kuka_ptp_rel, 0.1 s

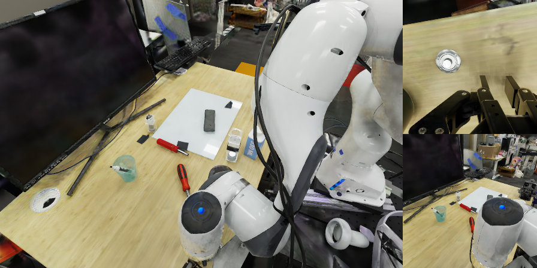R joints 35 30 15 -127 -21 155 77, 331 430 21, 0 0 -100, 21 98 0, 26. Camera 270 560 717, 28 -61 -74, -91 -41 0

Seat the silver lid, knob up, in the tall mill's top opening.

PTP_REL {A1 3.29, A2 -2.05, A3 -2.74, A4 -2.32, A5 -3.13, A6 0.63, A7 5.92}
